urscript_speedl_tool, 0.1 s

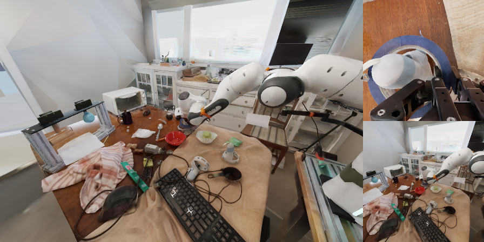R 69 542 866, 16 87 46, 69 23 -69, 17. Camera 599, 0 50 86, 100 0 0

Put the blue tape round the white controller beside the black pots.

speedl(in_tool([-0.001, -0.003, 0.000, 0.00, 0.00, 0.00]), a=5)
rq_move(255)
